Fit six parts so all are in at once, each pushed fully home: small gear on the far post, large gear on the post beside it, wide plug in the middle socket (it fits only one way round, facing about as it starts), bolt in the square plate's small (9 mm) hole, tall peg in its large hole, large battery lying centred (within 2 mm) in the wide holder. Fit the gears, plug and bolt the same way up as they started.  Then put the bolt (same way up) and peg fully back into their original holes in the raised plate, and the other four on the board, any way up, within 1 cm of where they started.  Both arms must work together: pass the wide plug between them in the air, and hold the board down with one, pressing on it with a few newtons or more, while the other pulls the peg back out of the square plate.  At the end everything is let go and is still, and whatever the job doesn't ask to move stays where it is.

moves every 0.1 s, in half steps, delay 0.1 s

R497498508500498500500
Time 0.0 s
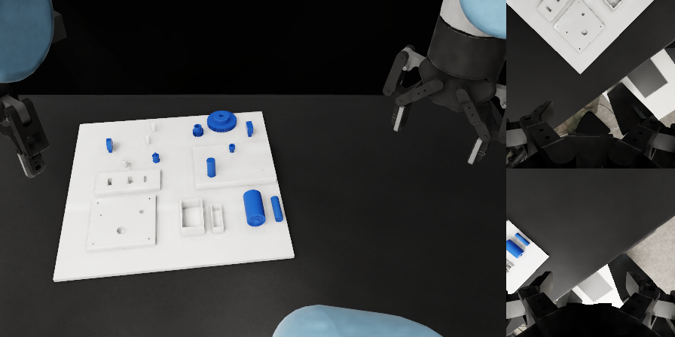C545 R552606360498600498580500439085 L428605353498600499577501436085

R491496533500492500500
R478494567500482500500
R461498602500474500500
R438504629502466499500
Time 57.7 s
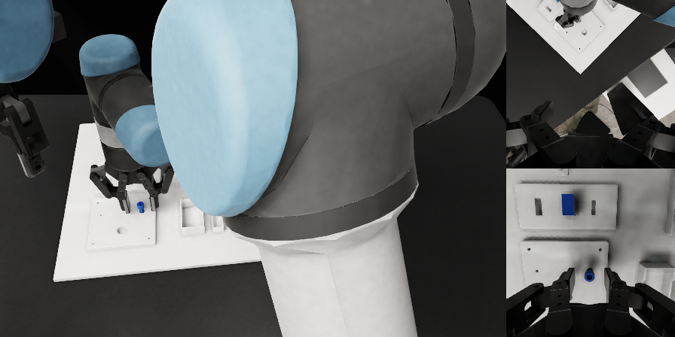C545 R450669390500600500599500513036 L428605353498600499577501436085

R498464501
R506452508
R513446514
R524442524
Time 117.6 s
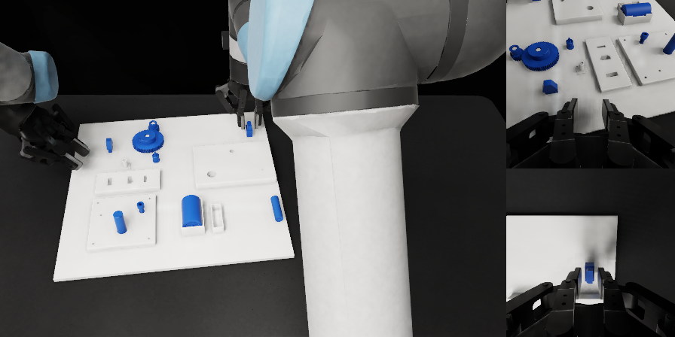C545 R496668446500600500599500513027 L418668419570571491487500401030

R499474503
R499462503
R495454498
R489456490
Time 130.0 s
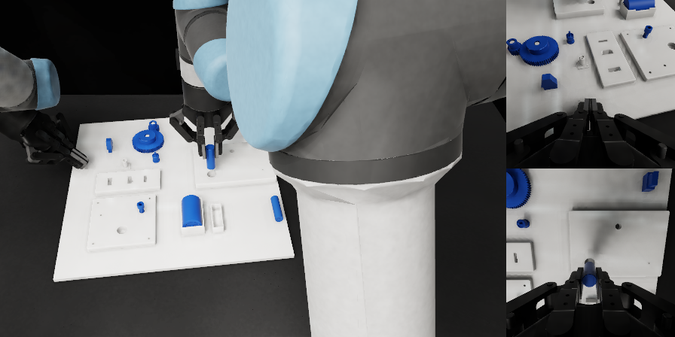C545 R479658413500600500599500513015 L418671419570571491487500401001

R500506500 L500504500
L502504499
L502504499
L500504500
L502504499
L502504499
R501506497 L500504500
R502510495503498501490 L502504499
R502512495 L502504499
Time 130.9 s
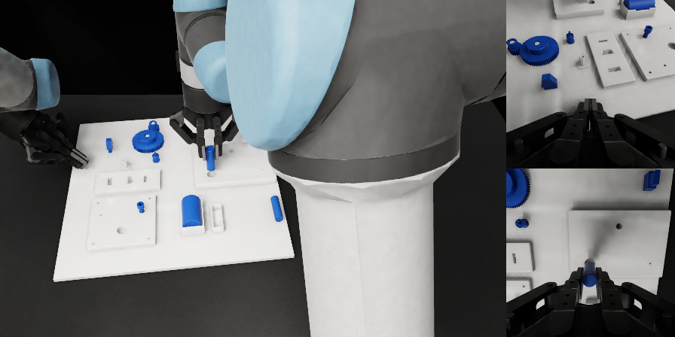C545 R479659413500600500599500513015 L418671419570571491487500401001

R501510497 L500504500
R501508502 L502504499
R499506503 L502504499
R498506501 L500504500
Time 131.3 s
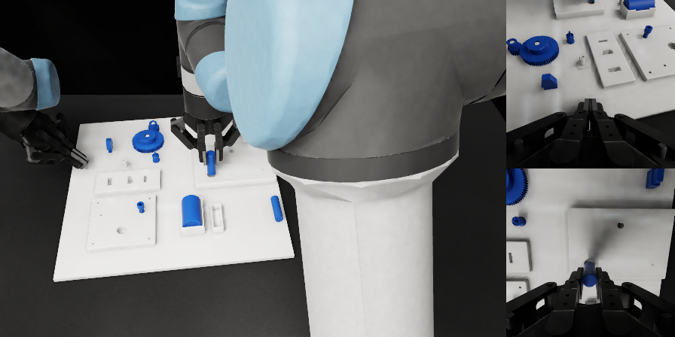C545 R479661412499600501599500514015 L418671419570571491487500401001

L502504499
R498502501 L502504499
R498502501 L500504500
R498502501 L502504499
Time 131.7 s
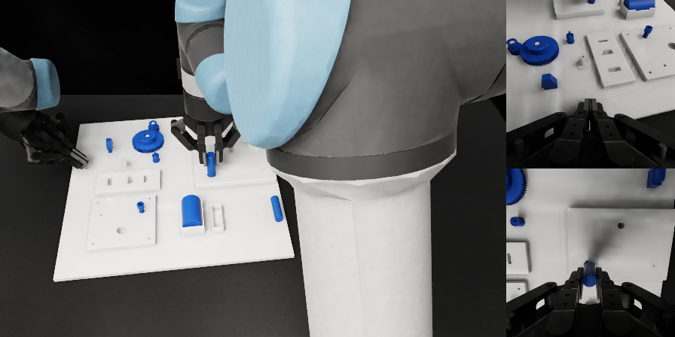C545 R479662412500600501599500514015 L418671419570571491487500401001

R498502501 L502504499
L500504500
R500502500 L502504499
L502504499
R500502500 L500504500
R500504500 L502504499
R500504500 L502504499
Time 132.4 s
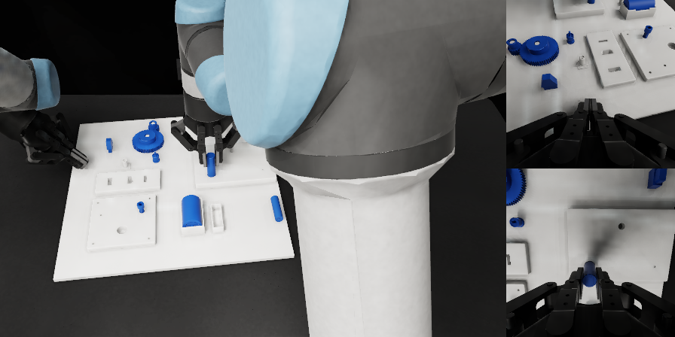C545 R479663413499600501599500514015 L418671419570571491487500401001

L500504500
R500502500 L502504499
R500504500 L502504499
R500504500 L500504500
R500504500 L502504499
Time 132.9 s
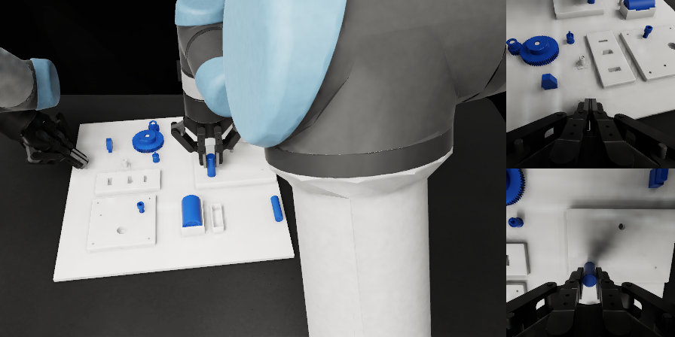C545 R479663413499600501599500514015 L418671419570571491487500401001

R500506500 L502504499
R500506500 L500504500
R502506499 L502504499
R502504499 L502504499
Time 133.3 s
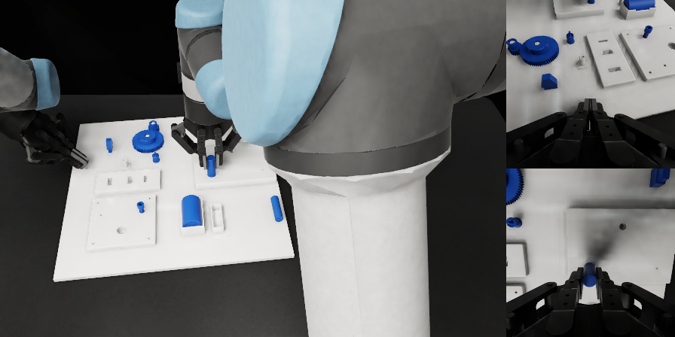C545 R479664413499600501599500514015 L418671419570571491487500401001

R500504500 L500504500
R500506500 L502504499
R500504500 L502504499
R500504500 L500504500
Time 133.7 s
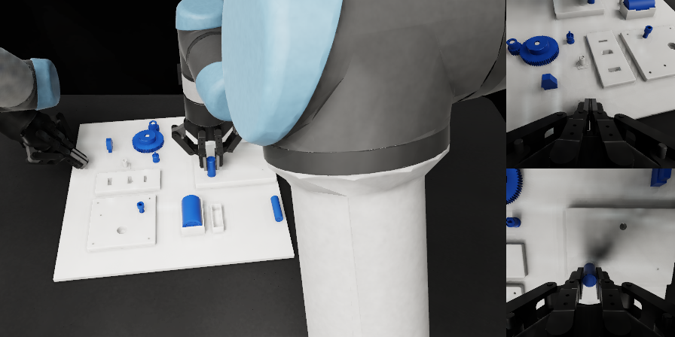C545 R479665413499600501599500514015 L418671419570571491487500401001

L502504499
L502504499
R500502500 L500504500
L502504499
L502504499
R500502500 L500504500
L502504499
R500504500 L502504499
L502504499
L502504499
L502504499
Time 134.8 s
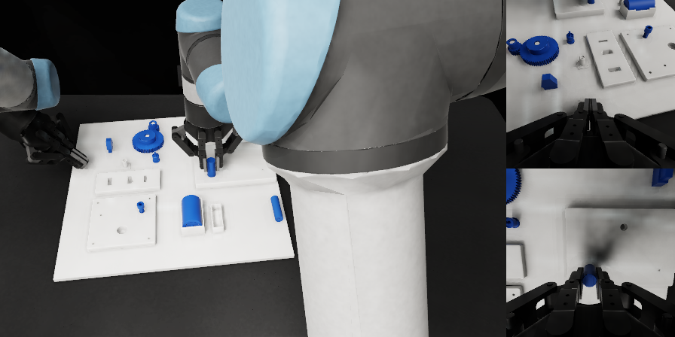C545 R479666413499600502599500514015 L418671419570571491487500401001

L502504499
L502504499
L502504499
L502504499
L502504499
L502504499
L502504499
L502504499
L502502499
R500500500 L502498499
R500500500500500500523 L502492499
R500500500499500498523 L502484499
R500496500500500500523 L500472500500500500540
R500492500500500500513 L501464502500500500540
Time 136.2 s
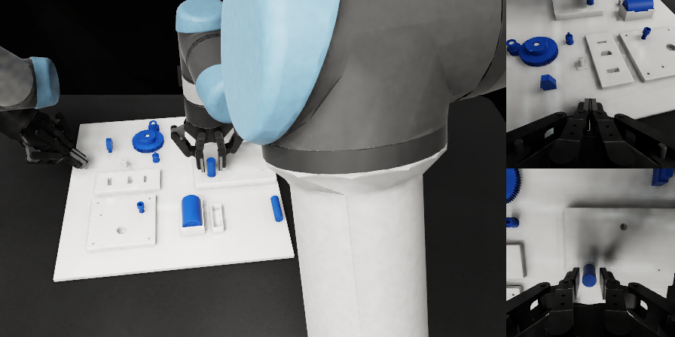C545 R479666413500600501599500514031 L418670419570571491487500401001

R498490501 L502462504502500499540
R499476503 L502452504503502501540
R499464503 L500444504503502501540
R500458504502500499494 L500452504503500501540
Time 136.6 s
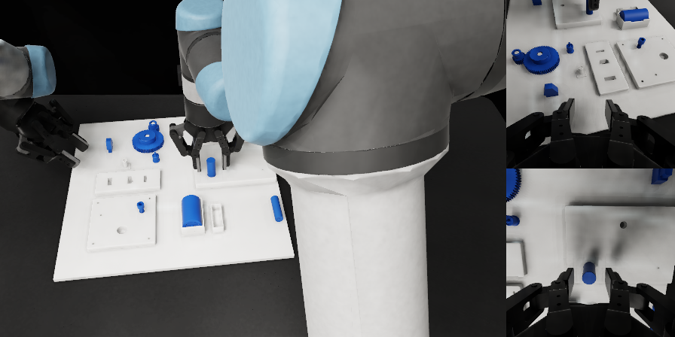C545 R479664412500600500599500514037 L418664419570571490487499401043

R500466504502500499494 L502470504502500499536
R498470505503500501495 L502480504502500499525
R497472503 L501482502500500500513
R497474503 L500482504
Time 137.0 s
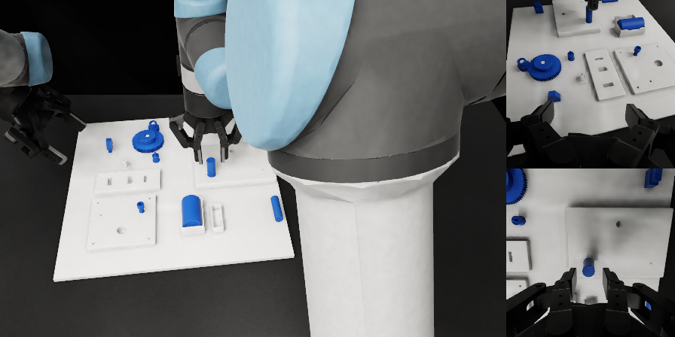C545 R479660412500600501599500514032 L418660419570571490487500401084

R500476504 L500484504
R498478505 L500484504
R498478505 L501484502
R498478505 L502484504
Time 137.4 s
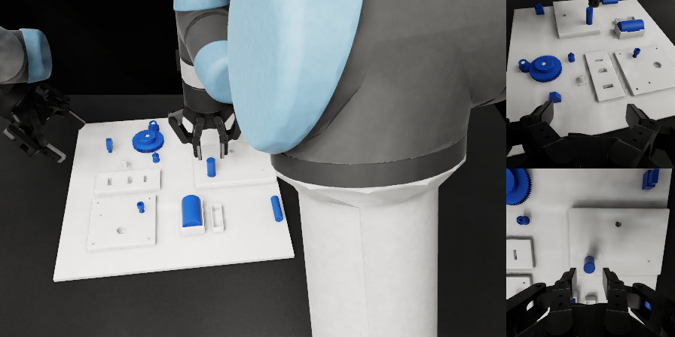C545 R479658412500600501599500514032 L418659419570571490487499401085

R498480505 L500486504
R497482503 L500488504
R497484503 L501490502
R495482502 L501490502
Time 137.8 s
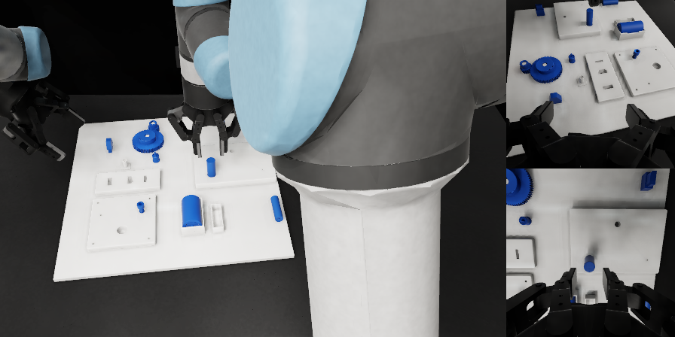C545 R479656412500600501599500514032 L418658419570571490487499401085

R495484502 L501490502
R494484501500500500500 L501494502
R496484502
R495484502
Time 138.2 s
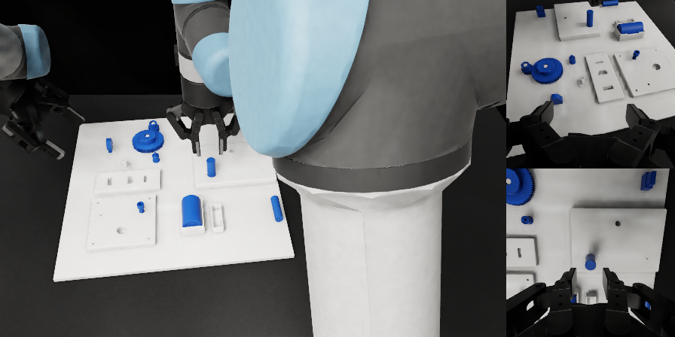C545 R479655412500600500599500514032 L418657419570571491487500401085

R495486502
R494486501
R494486501
R494484501
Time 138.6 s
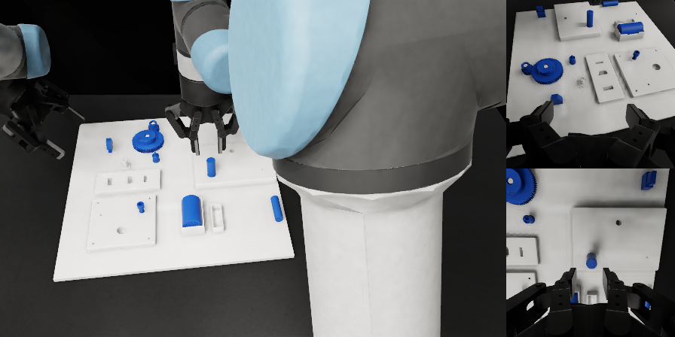C545 R478654411500600500599500513032 L418657419570571491487500401085

R494484501
R494484501
R495486502
R495488504
